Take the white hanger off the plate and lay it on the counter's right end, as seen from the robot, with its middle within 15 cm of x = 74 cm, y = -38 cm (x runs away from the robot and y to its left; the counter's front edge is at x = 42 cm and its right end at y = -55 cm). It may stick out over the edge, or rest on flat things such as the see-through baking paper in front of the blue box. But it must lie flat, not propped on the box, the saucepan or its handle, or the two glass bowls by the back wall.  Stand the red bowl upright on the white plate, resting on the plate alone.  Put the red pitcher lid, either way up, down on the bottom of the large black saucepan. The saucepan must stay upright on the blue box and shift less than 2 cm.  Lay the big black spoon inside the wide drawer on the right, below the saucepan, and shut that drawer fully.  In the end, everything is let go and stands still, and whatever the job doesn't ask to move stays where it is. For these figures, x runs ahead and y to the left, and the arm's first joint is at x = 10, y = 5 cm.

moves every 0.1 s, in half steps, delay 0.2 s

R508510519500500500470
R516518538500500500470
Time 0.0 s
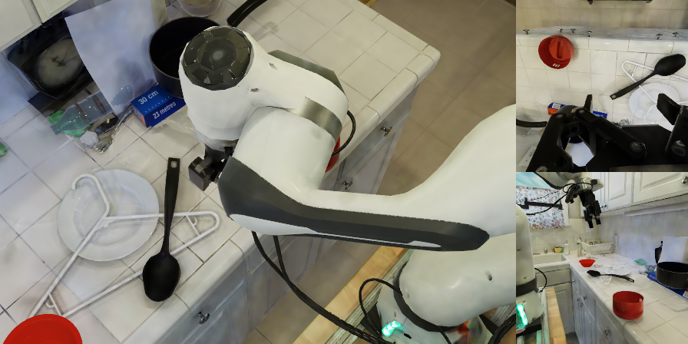C561 R491687361501597526434520427089e599609293

R532538576500500500473
R544552611502498500483
R555566641502498500492
R562574654
R563576658
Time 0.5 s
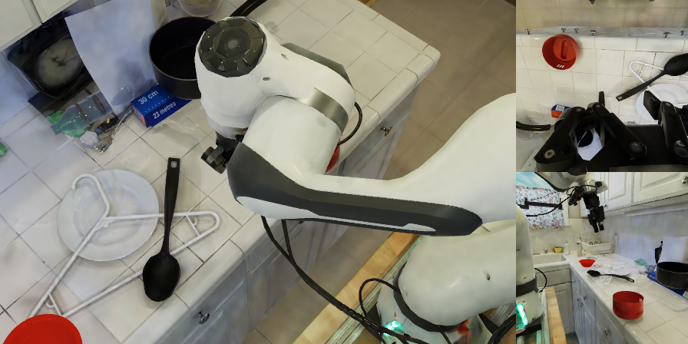C561 R497694373501597526433520428059e596607295

R563578658
R566578656
R566578654
R570580652
R572582653500496500500
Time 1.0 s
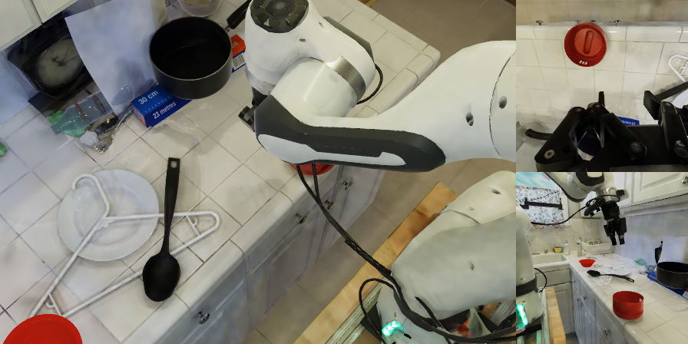C561 R510708400501597526433519429059e587603304

R580582650500496502500
R584580650
R598580635500496504500
R607578622499496506500
R614576597499498508500
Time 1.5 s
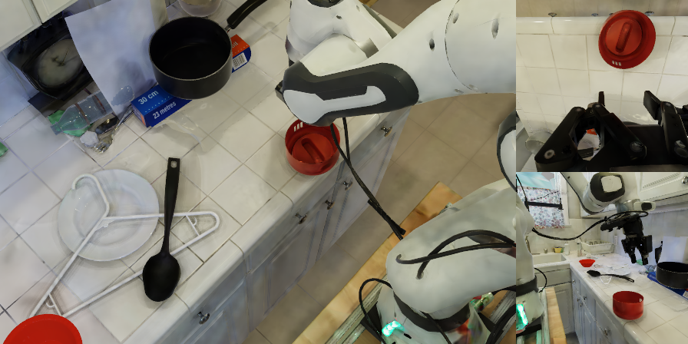C561 R526723424498597525432517428059e577599321

R617570575499498510500
R611562552501498510500
R607556538501496510500
R598550525501496510500
R593546514503496510500
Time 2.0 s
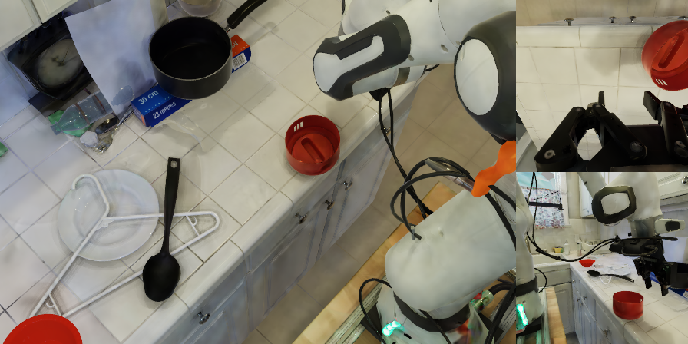C561 R548737436492597522431511429059e573600336

R591544510503496510500
R592542508503496510500
R596546508503498508500
R597550511501498508500
R597568517501498510500
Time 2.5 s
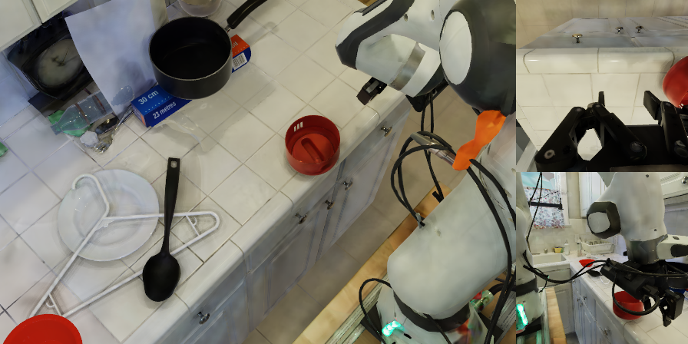C561 R566746435484596522430504429059e571602345

R596584522501498510500
R591608532503500508500
R582626539504502504500
R568640544504504502500
R555648546504504500500
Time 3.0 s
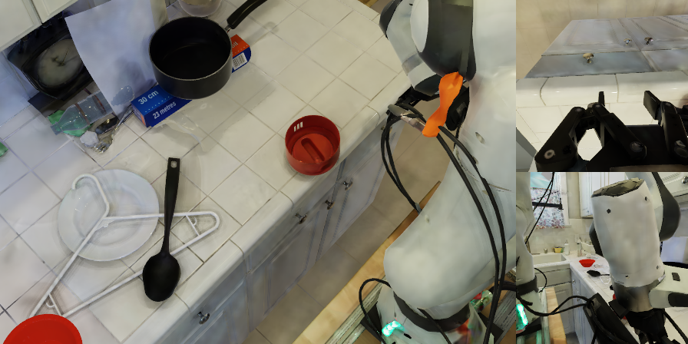C561 R583760435477595523428500431059e567609359

R543638545
R539626544504502500500
R534602542
R530584539506502503500
R524562537506502503500
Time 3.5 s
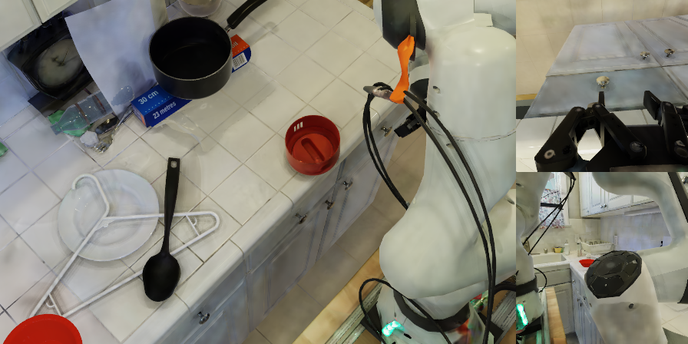C561 R591783438477594524426499433059e564624380

R519546532508502503500
R513526528506500503500
R507512525506500501500
R504504523506500501500
R502500520506500501500
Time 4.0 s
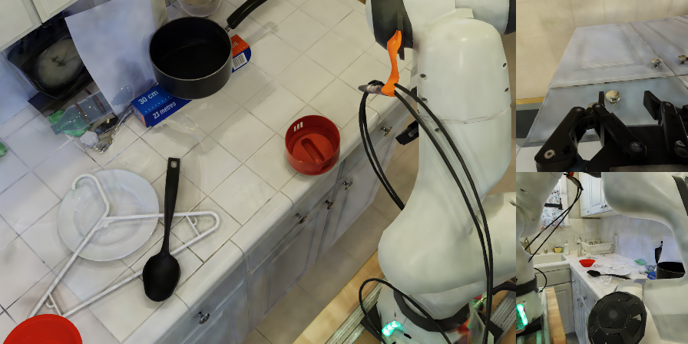C561 R594792440477594524425499434059e564632388

R502498518506500501500
R502498516
R503500512
R503500508
R504500502
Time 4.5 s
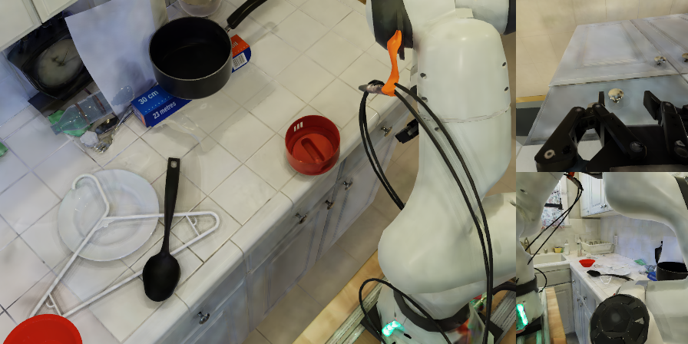C561 R594792442477594526425500434059e564633388

hold
hold
hold
hold
hold
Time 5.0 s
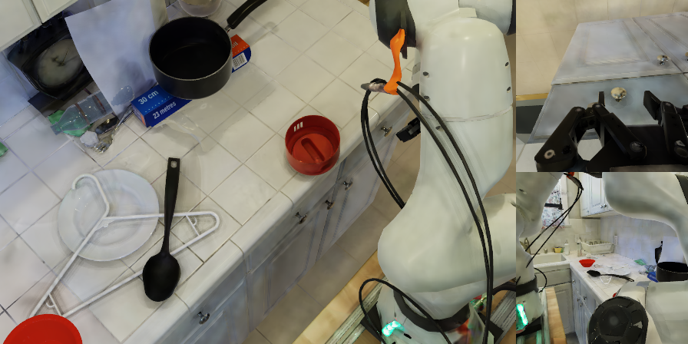C561 R594792443477593527425500434059e566634389

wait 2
R493516507506496505500
R484530516509492509500
R473550527514488516500
R468564537518484520500
R472566537516488518500
R478564534513490513500
R483552528507494509500
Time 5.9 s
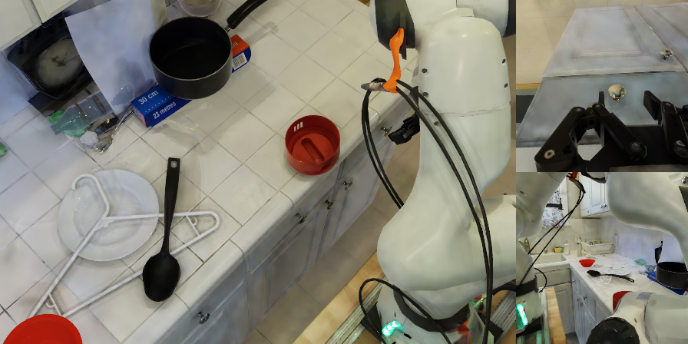C561 R589799446468589532429500429059e567639392

R483540524504496504500
R488522519e487528513
R490510515e487516507
R495502510
R497498506
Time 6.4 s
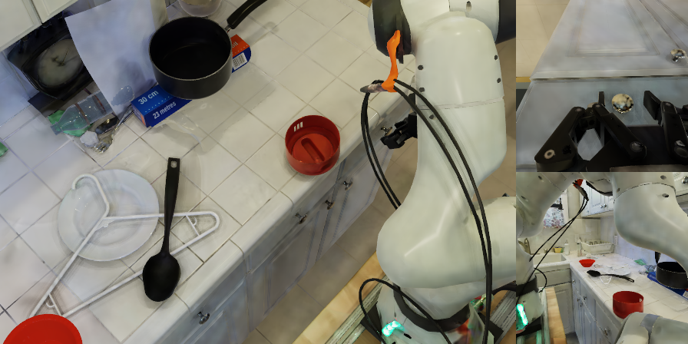C561 R587806449465587534431500428059e568646396

R498496504
R498496504
hold
hold
hold
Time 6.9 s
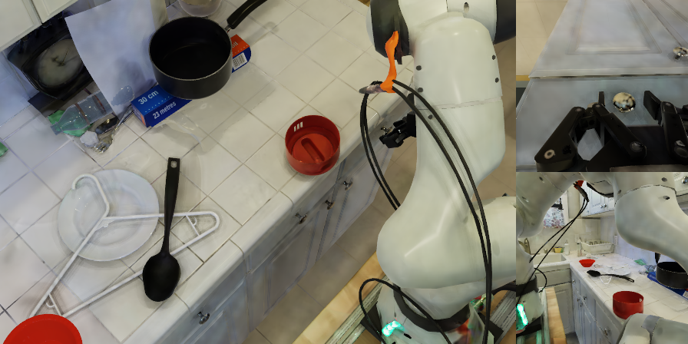C561 R587806450464587534431500428059e567647397

hold
hold
R500500498500502502460
R500500498500502502460
R500500498500502500460
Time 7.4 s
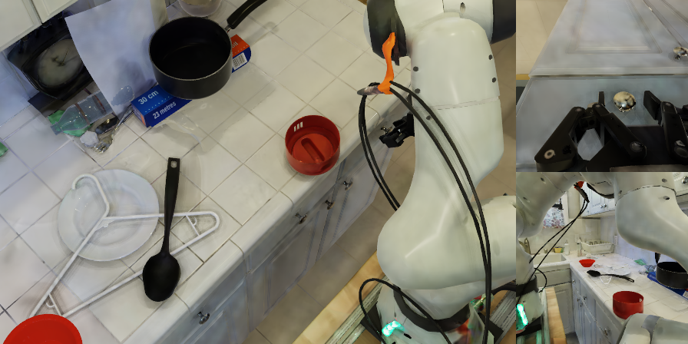C561 R586806450464587534431500427055e567647397

R500500498500500500460
R500498498500500500463
R502498498500500500469
R518498484496500498469e488500499
R536498468493498493469e488498499
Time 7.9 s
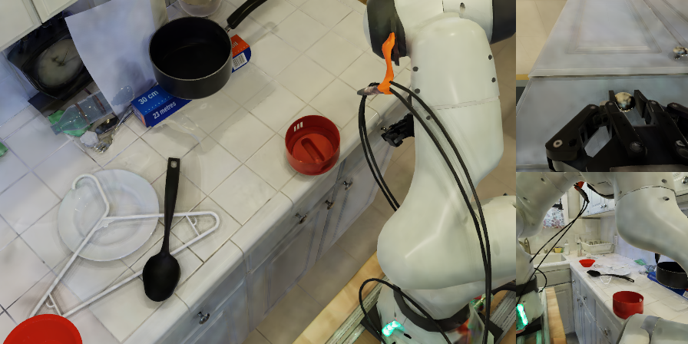C561 R586806450464587534431500428032e566647397

R563500440487498489490
R587500417480496484490
R608500397476494481490
R621500386474494479490
R626500381472496477490
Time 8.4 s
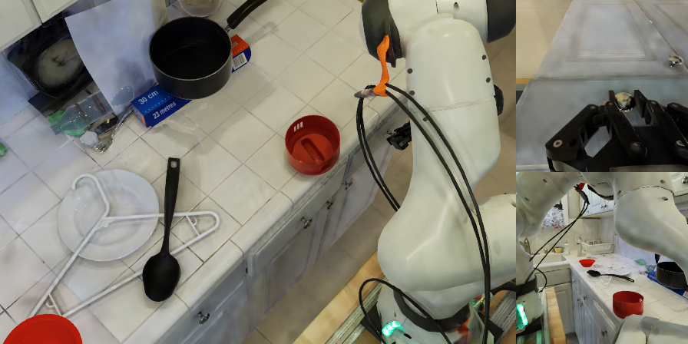C561 R592806445466589530432499426032e565647396

R626500381473496475490
R619500388472496477490
R610500395474496477490
R592500413478496482490
R574500430482496484490
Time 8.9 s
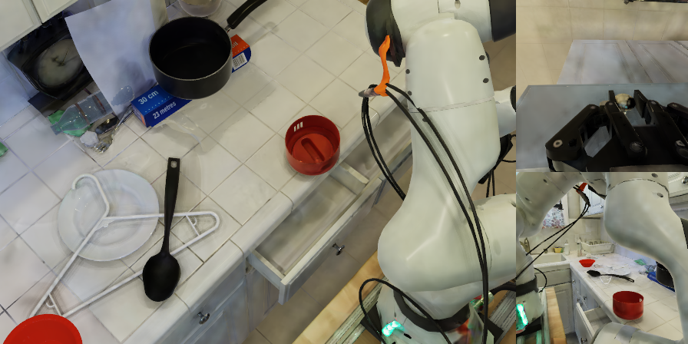C561 R611806427476596516434496425032e567647396

R550500451487496489490
R531502469491496491490
R520502480493498493490
R516502484495498493490
R516502484494498495490
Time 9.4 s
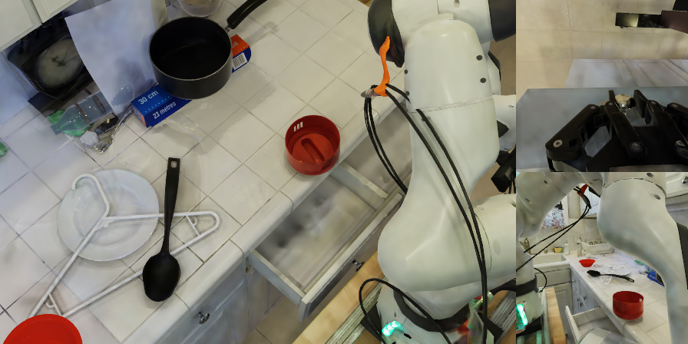C561 R618806420480597511434495425032e568647397

R516502484494498495490
R516502484494498495490
R516502484494498495490
R513502487494498495490
R509502491
R505502494
hold
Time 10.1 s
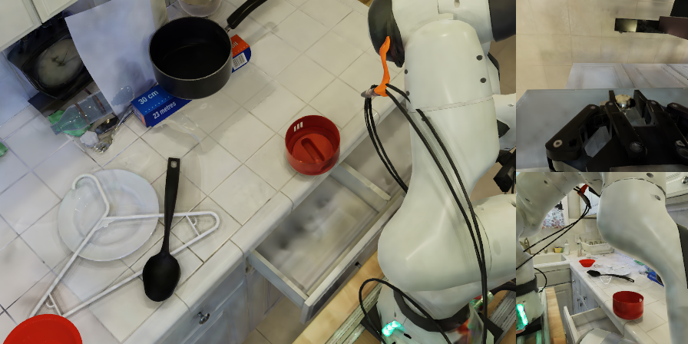C561 R621806418482598508435495424032e568647397

R496502502
R496502504
R494502503
R494502503
R494502503
R494502503
R494502503
R494502503
R494502503502500502519
R494500503502500502519
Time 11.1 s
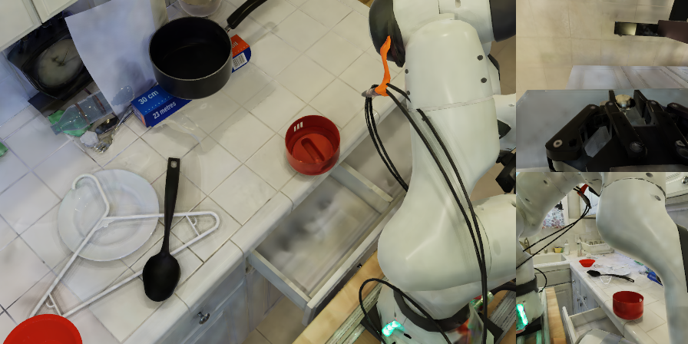C561 R621806418483598508435495424032e568648397

R494500503502500502519
R489500507502500502512
R487478509
R489456507
R488410499504498498500
